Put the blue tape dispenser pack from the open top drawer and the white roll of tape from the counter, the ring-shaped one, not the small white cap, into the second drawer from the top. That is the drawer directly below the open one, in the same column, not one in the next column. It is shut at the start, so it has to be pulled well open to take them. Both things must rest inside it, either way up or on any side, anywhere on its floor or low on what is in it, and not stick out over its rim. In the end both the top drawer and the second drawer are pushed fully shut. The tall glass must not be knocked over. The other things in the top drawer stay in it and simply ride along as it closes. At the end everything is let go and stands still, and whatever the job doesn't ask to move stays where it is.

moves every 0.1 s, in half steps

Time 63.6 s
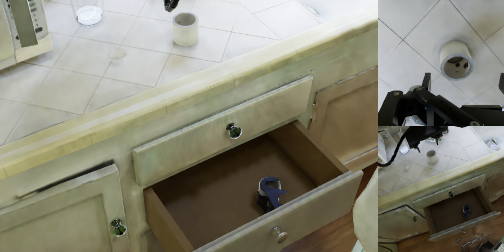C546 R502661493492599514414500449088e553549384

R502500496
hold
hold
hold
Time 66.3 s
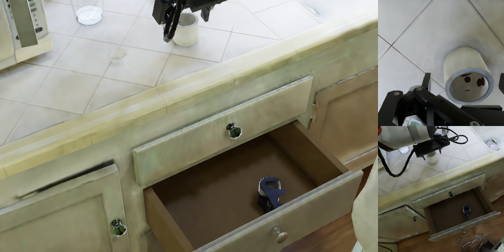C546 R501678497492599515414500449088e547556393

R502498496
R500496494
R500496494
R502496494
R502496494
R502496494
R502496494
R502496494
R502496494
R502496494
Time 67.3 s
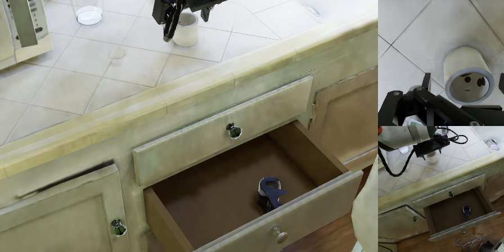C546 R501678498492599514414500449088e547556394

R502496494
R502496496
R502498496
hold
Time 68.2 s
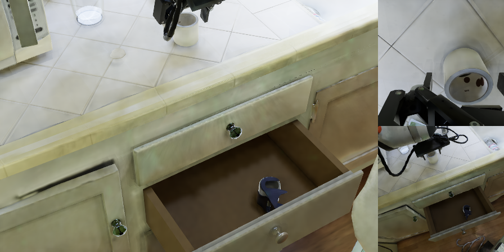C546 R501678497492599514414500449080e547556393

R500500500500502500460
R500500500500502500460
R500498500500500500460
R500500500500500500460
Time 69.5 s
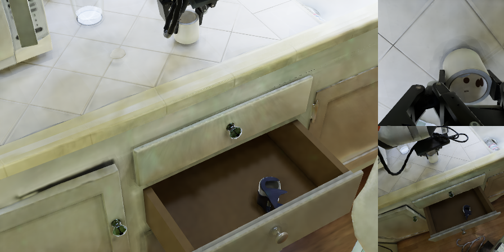C546 R501675497491599514414499449054e548555392

R519434443
R526442422
R531460405
R535476395
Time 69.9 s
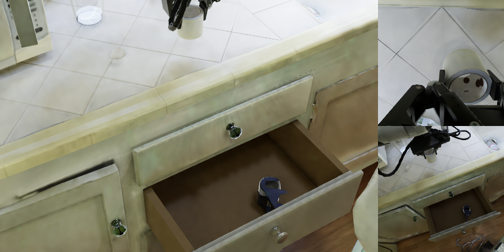C546 R503668488490599513414498449054e553548384

R538488392
R531492420
R530492424508502497490
R529492425510502498490
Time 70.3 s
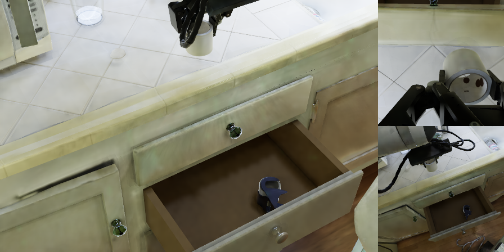C546 R508667474491599511414498449054e558543375

R530492417510502498490
R524492432509500499490
R525488430509500499490
R526488428508500501490
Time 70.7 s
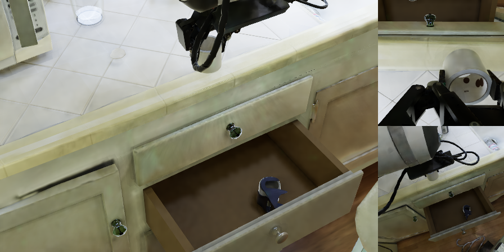C546 R511667462492599511414498449054e563540367

R529488421509502499490
R522488438508502501490
R521496435508502501490
R517506433510500502490
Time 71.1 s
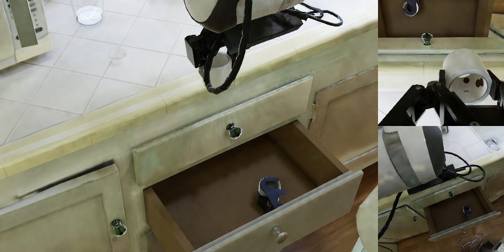C546 R515668450492599510414498449054e569538359

R518518425511500500490
R513514443511500500490
R507530453510500502490
R499546465510500502490
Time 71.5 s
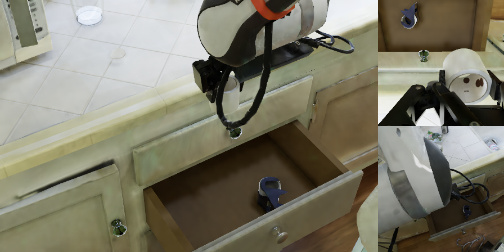C546 R518673440492599511414499449054e572537355

R499564467508500501490
R494554478508500501490
R488566493506500500490
R481576505506500500490
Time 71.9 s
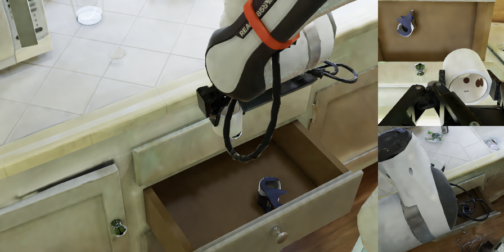C546 R520680434492599511414499449054e571537356

R478590510506500500490
R477580514
R477588514
R474592515
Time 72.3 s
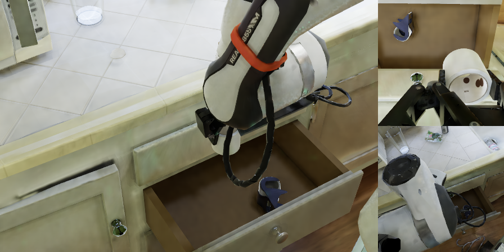C546 R519691433492599512414499449054e563539366

R472598516
R472582521
R475588524
R477594529504496500490
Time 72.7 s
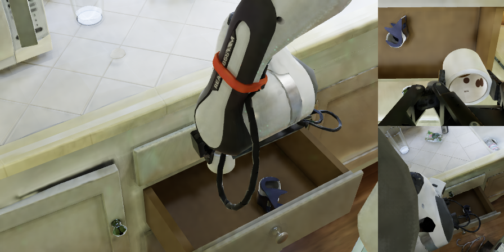C546 R517704431493599512413500451054e552545377

R478604528506496502490
R480588526506496502490
R479594524
R479598524
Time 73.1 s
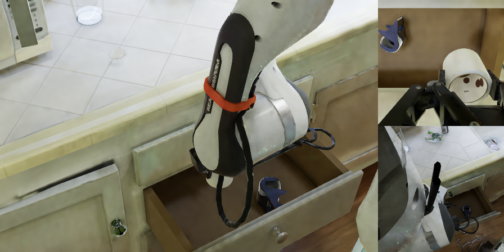C546 R517715431493599513413501450054e544554387

R477606523
R477592523
R478598521
R478602521
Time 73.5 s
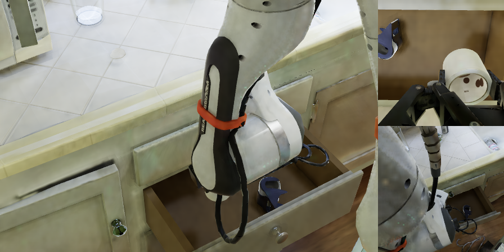C546 R517727431494599513414501450054e537564396

R478610521
R481594520
R480600518
R480604518502500505490
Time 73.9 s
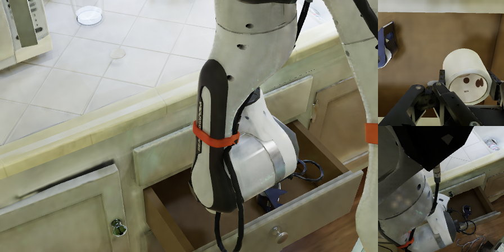C546 R517737432494599513414502450054e533574402

R479612515502500505490
R479594515504500506490e472602540
R479596515503500508490
R479592513503500508490
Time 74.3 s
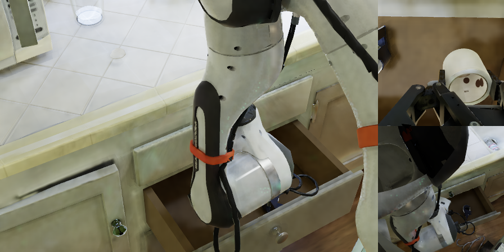C546 R517751432495599513414502449054e529587407

R480588511503500508490
R482580512503500508490
R483570510503500508490
R483552510503500508490
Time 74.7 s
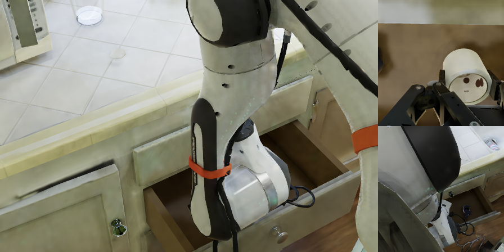C546 R516759433495599513414502449054e527596410

R483546510501500507490
R483540510501500507490
R484538508501500507490
R484538506501500507490
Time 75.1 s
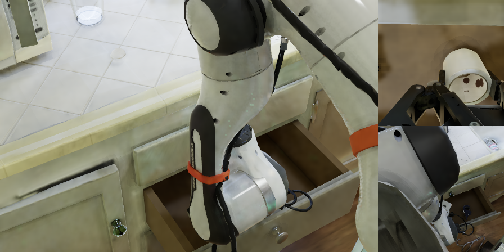C546 R516763433495599513414502449054e526599411

R485538505501500507490
R485538505501500507490
R485536505501500507490
R485530505503500508490
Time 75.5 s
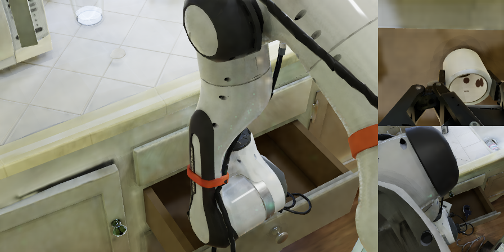C546 R516766433495599513414502449054e526602411

R485524505503502508490
R486520503503502508490
R486516503501500507490
R486514503501500507490
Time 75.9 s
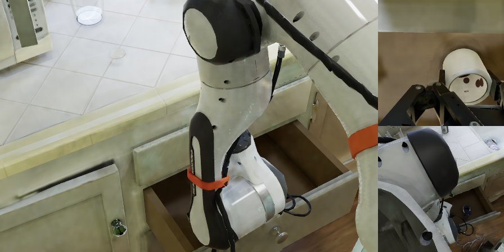C546 R516767433494599514414502449054e526604412

R486514503501500507490
R490514502
R495512502
R497508501
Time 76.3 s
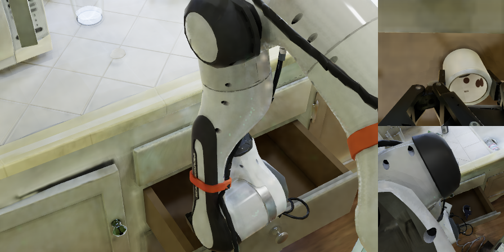C546 R515768434492599514414500449054e526605412

R497502501
hold
hold
hold
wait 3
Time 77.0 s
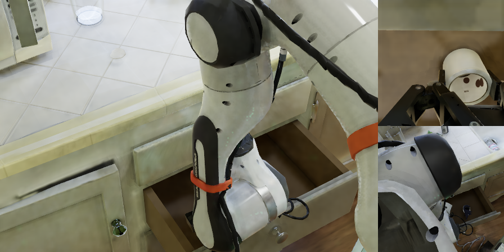C546 R514768434492599515414500449054e526606413

R501500498500500500521
R501500498500500500521
R501500498500500500521
R501500498500500500513
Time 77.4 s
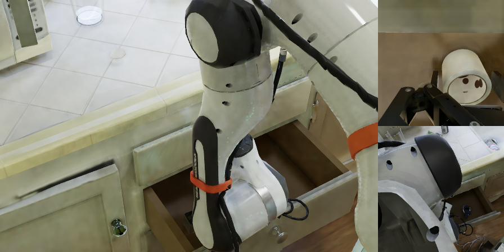C546 R514769434491599514414500449073e527606413

hold
hold
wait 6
R503474499
R503450499
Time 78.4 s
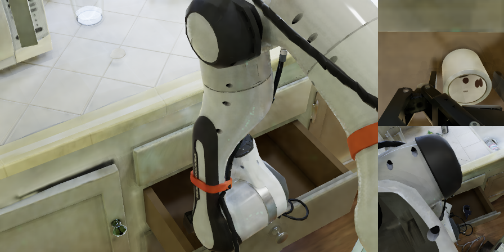C546 R514768434491598515414500449075e527605413

R504406495
R508366490
R511334485
R514362482
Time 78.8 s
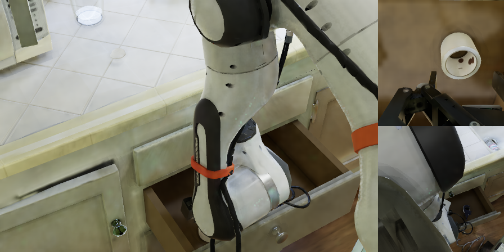C546 R513755436489598517414499450075e528594410

R520356474494500493500
R535364447489500489500
R549360425489500485500
R560386404488500482500
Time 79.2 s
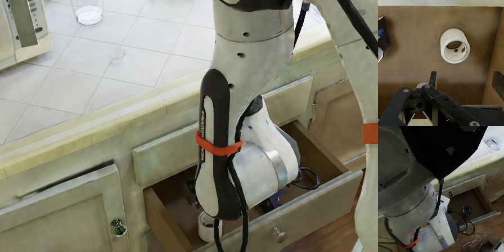C546 R514741433490598516414499450075e532578405

R564414392489500480500
R564442388487500479500
R551462415490500483500
R550474421492502484500
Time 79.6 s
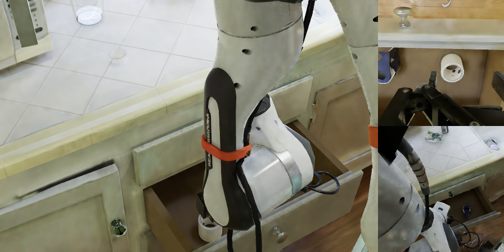C546 R522732418498599511414504449075e531567395

R552480422492502484500
R558484414491504481500
R544484432493504486500
R540502436496504483500
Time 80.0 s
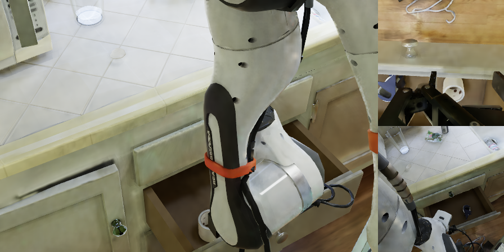C546 R528732407504600508415508449075e527567390

R537522442501504483500
R538534446501504481500
R530560460507502479500
R524580480513502479500
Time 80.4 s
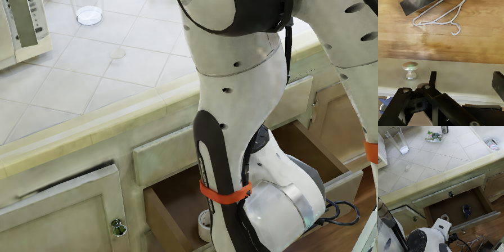C546 R532736400511599507415513449075e521570387

R514582497514502482500
R499586523520500484500
R488584545523500486500
R476562568525498491500
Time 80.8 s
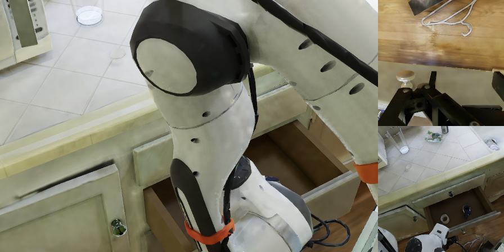C546 R533748400519597514417524450075e508585380

R468540578525498493500
R459520587525496497500
R454506596525496502500
R460502581521496502500
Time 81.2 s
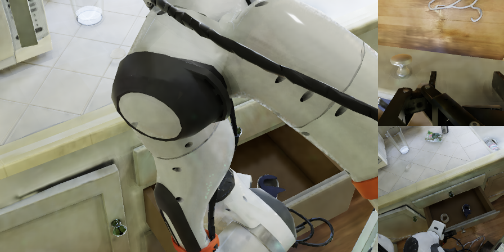C546 R529751408520595523418529450075e502592375

R450498594523496507500
R443496604525494508500
R443496604527494509500e481534479
R439496609528492510500
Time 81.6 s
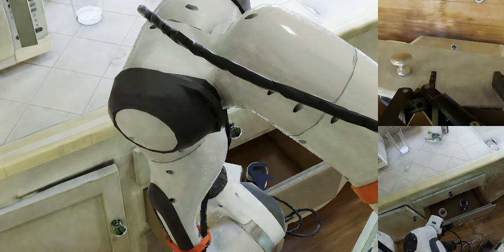C546 R523752419517593531418531451075e500595373

R438496613530490510500
R440496607528492512500
R439496609528492512500
R437496610528492512500e482554482
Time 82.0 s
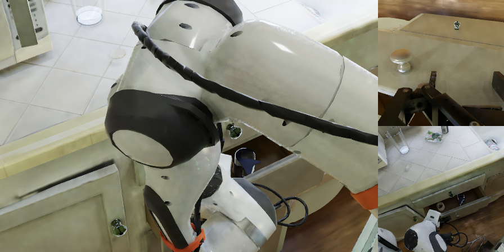C546 R517752429512591540419532451075e499599373

R439494605526492511500e483554478
R440494603526492511500
R442494593522492509500
R446496584520494508500
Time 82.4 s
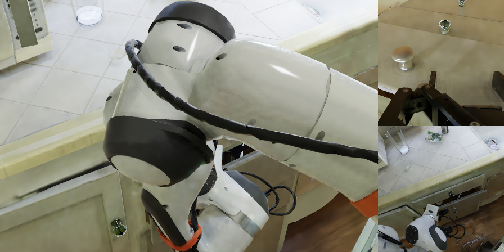C546 R510752442507586550419534452075e497606372

R452496573517494507500
R457494562514494508500
R461494553510496506500
R466494544507496505500e494518489
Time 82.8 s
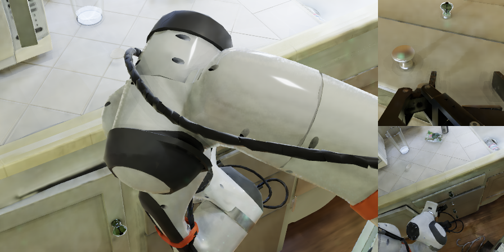C546 R507752448504584554419535452075e497609372

R468494541505498504500e494514489
R469494539
R470492535
R470492535
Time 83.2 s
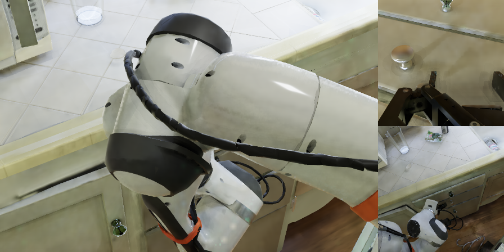C546 R505752451503584554419534452075e497610372

R471492533
R472492532
R472490532
R472490532
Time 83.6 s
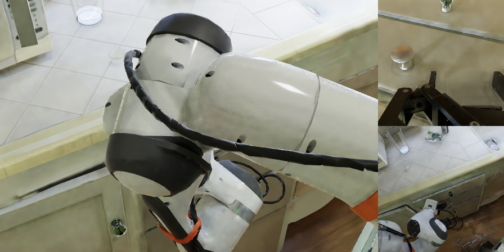C546 R505752451503584554419534452075e497610372

R472490532
R472490532
R472490532
R472490532
R472490532
R480482518502502501500
R490474504499502502500
R503460482494504500507
R516448461491504501507
R522444453489504500505
R526444444487504499504
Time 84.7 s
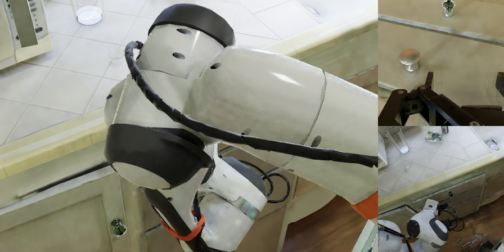C546 R508749449504585552419534452082e497606372

R521446444487504499505
R517452444487504501500
R513456449488504502500
R510462454488504502500e512438486
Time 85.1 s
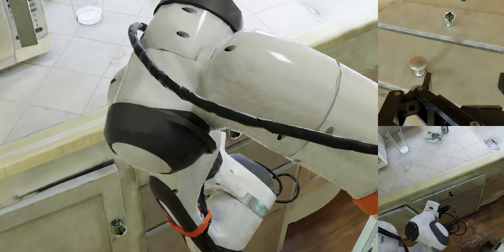C546 R511745443505587549419532452087e499599372

R506468466491504501500
R505470472493502501500
R506470476
R506472476494502500500
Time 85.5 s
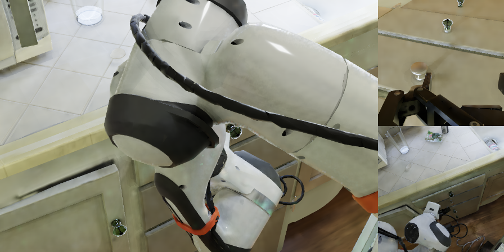C546 R513744440505588546418531451087e499596371

R504470476
R504470476
R502472479
R499474482
